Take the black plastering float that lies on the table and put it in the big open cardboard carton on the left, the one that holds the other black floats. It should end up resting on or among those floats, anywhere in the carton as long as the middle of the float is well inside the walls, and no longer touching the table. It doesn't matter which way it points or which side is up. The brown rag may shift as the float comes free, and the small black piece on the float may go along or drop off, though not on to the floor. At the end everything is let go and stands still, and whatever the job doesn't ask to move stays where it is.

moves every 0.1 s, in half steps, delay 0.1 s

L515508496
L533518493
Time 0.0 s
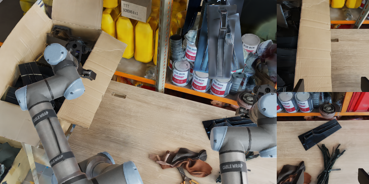C550 R609774444515588545595500469088 L438774499515587546596499471087

L573538485500504500500
L608556477500508500500
L645574470500518500500
L671586465500526500500
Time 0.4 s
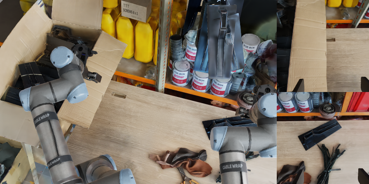C550 R609774444515588545595500469088 L445777498516587546595499470087

L687596463502536499500
L697602462502542499500
L703604462502550499500
L706606464502556499500
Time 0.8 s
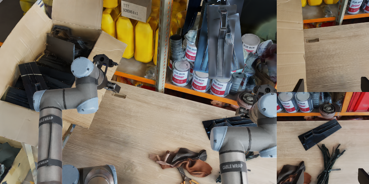C550 R609774444515588545595500469088 L467788494522587544590499457087

L706608466500562500500
L707608468500566500500
L708610471500568500500
L708610473502570499500
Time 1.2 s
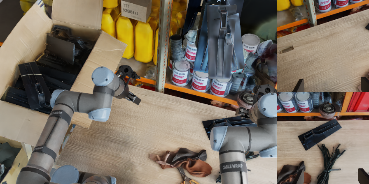C550 R609774444515588545595500469088 L491801490532587538577499436087

L709610477502570499500
L708610480502568499500
L707610486502566499500
L707608492502562499500
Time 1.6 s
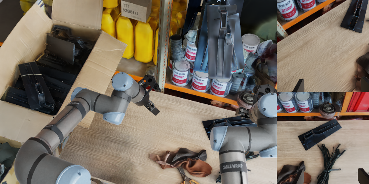C550 R609774444515588545595500469088 L516814488541587527556499417087

L707608501502556499500
L708610504502550499500
L706610513500542500500
L707612521500534500500
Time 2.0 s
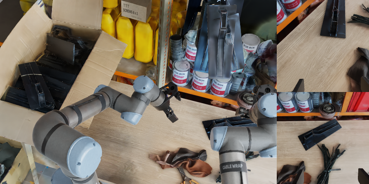C550 R609774444515588545595500469088 L541827488547587517534500406087

L703612533500524500500
L702612541500516500500
L690606551499508498500
L679602558
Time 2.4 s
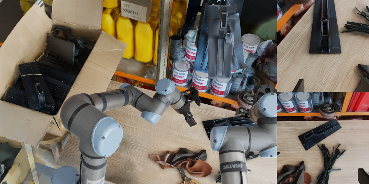C550 R609774444515588545595500469087 L565840492548587511523500403087

L647584556
L619568549
L580546535
L547528523
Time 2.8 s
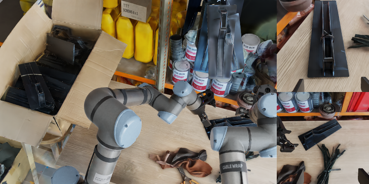C550 R609774444515588545595500469087 L584851498549587510522499402087

L526514512
L514506507
L507502502
L504500501
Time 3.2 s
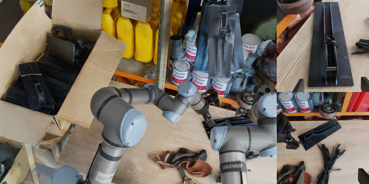C550 R609774444515588545595500469087 L588853500549586510522499402087

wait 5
L511510501501500504500
L521518503500500506500
L541544506496500524500
L558566507491500537500
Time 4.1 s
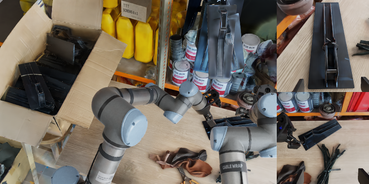C550 R609774444515588545595500469087 L590854500548587511522500402087

L562580508492500539500
L560586509493500537500
L547578506497500526500
L535566505498500515500
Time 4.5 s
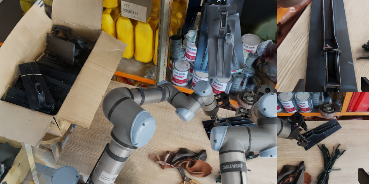C550 R609774444515588545595500469087 L597863502535593508522500402087

L521546503498500509460
L513528501499500504460
L506516500499500502460
L502508499
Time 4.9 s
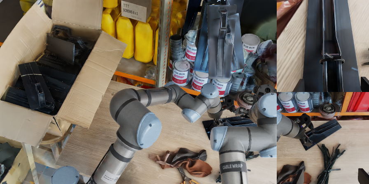C550 R609774444515588545595500469087 L600869502530595508522501402079

L500504500500500500460
L500502500500500500460
L500500500500500500460
L500500500500500500460
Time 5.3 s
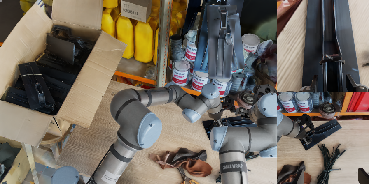C550 R609774444515588545595500469087 L600870502530595507522501402040

L500500500500500500467
L500500500500500500472
L500500500500500500472
L488488495500500500472
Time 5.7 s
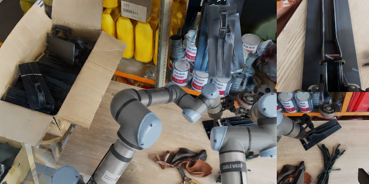C550 R609774444515588545595500469087 L600870502530595507522501402028

L478476489
L450454474
L423430460
L385412450
L355400439
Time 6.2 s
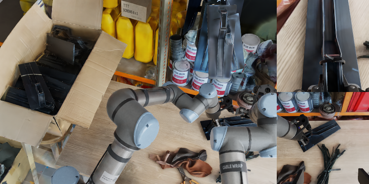C550 R609774444515588545595500469087 L597867500530595507522501402028

L331392440
L315390442
L305390451
L298392459
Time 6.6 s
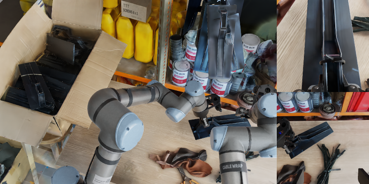C550 R609774444515588545595500469087 L577853492530595507522501402028

L295392470500492500490
L293394479500484500490
L292394489500472500490
L290394498500460500490
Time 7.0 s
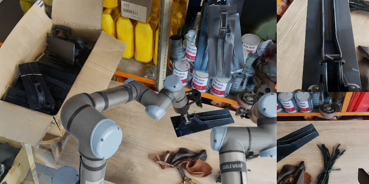C550 R609774444515588545595500469087 L552839489530595508525501403028

L291394508500446500490
L289396515500436500490
L289396525500424500490
L291398531500416500490
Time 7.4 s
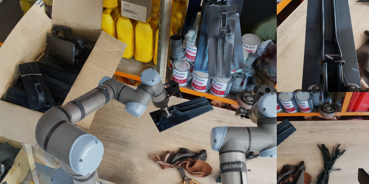C550 R609774444515588545595500469087 L527826490527595514544501410028

L291400537500408500490
L292400543499402498490
L292402549501398498490
L291404554502394499490
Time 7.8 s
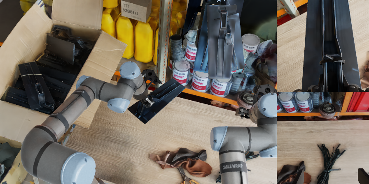C550 R609774444515588545595500469087 L502814495521595523573501432028

L290408560502392499490
L290408566502392499490
L292412572502392499490
L291414577502394499490
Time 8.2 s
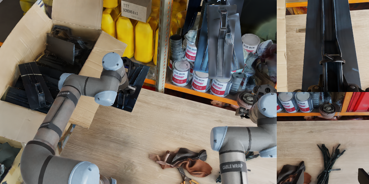C550 R609774444515588545595500469087 L477803502509595530596501471028

L292420582500400500490
L291426587500404500490
L293436593500412500490
L293444599500418500490
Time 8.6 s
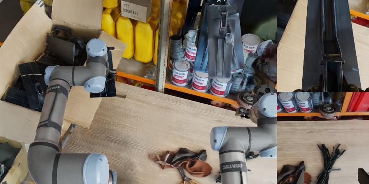C550 R609774444515588545595500469087 L453794512496595531599500513028

L294456605502430499490
L296468611502440499490
L300488618502454499490
L304506625500466500490
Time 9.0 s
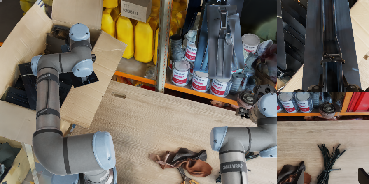C550 R609774444515588545595500469087 L428788525486595528591500542028

L316534632500478500490
L328560637500488500490
L357584629
L384600622
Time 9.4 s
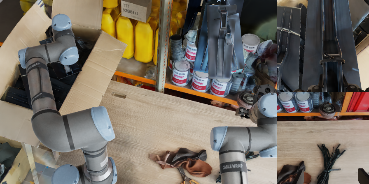C550 R609774444515588545595500469087 L406791541483595527585500552028

L416594597
L442584576
L465558549
L479536530
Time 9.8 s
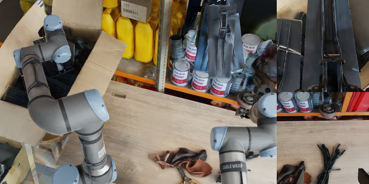C550 R609774444515588545595500469087 L395803553483595526585500553028

L490520515
L494510508
L497504503
hold
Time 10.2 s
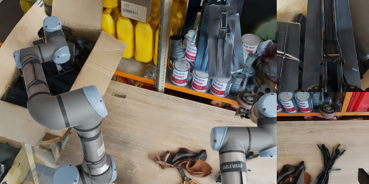C550 R609774444515588545595500469087 L393806556483595527585500553028

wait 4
L500514500
L500528500499500504490
L500558500497500511490
L500584500495500520490
L502606499496500518490
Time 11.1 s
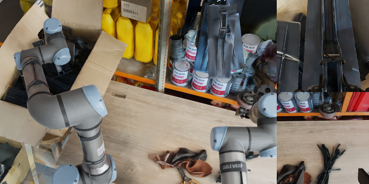C550 R609774444515588545595500469087 L393810556482595526585502553028

L502620499497500513490
L504610499498500509490
L504598499
L504576501
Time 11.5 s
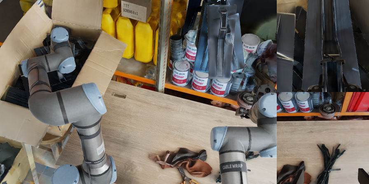C550 R609774444515588545595500469087 L393823556476594525585508553028

L502560501
L502540501
L502524501
L502512499
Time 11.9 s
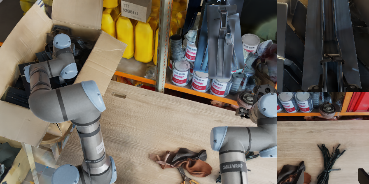C550 R609774444515588545595500469087 L393831556475594525584509553028

L502506499
hold
hold
L502500501500500500540
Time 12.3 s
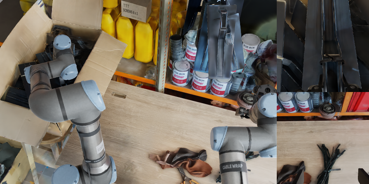C550 R609774444515588545595500469087 L393832556475594525584509553028

L502500501500500500540
L501500502500500500540
L500498500500500500540
L503480497500500500540
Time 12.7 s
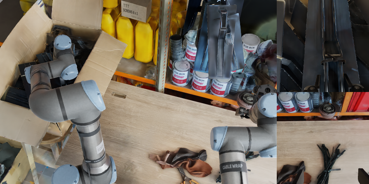C550 R609774444515588545595500469087 L393832556475594525584509553045

L506462492500500500535
L510418489500500500520
L513380486500500500519
L507350494500500500510
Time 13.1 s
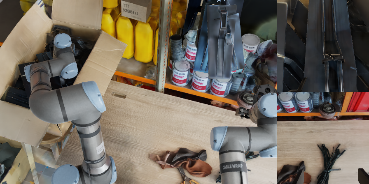C550 R609774444515588545595500469087 L394828555475594524584509553082

L500332500
L493348506
L488368509
L489408507
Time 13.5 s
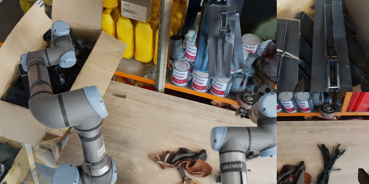C550 R609774444515588545595500469087 L394810555475594524585509553087

L491442505
L494468502
L496482501
L498492499
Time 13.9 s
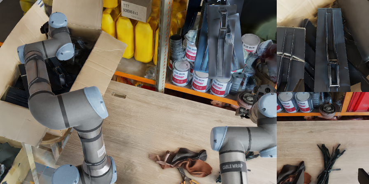C550 R609774444515588545595500469087 L393801556475594524585509553087

hold
hold
L500504500
L500506500
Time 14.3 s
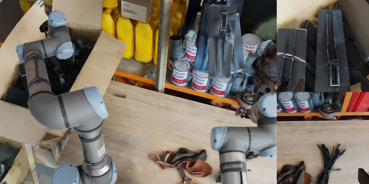C550 R609774444515588545595500469087 L393800556475594525585509553087

L502506499
L502506499
L502504499
hold
hold
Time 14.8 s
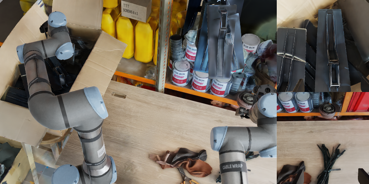C550 R609774444515588545595500469087 L393801556475594525584509553087

hold
hold
hold
hold
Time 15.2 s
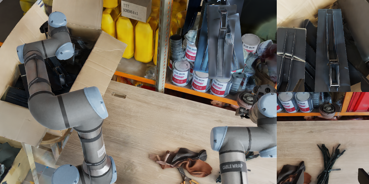C550 R609774444515588545595500469087 L393801556475594525584509553087

hold
hold
hold
hold
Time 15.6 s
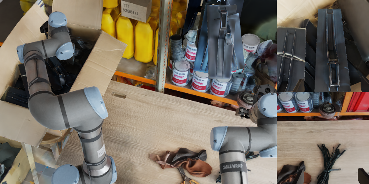C550 R609774444515588545595500469087 L393801556475594524585509553087

hold
hold
hold
hold
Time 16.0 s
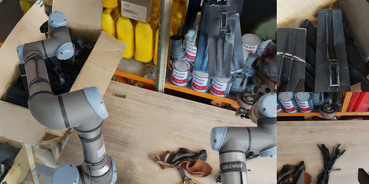C550 R609774444515588545595500469087 L393801556475594525585509553087

done
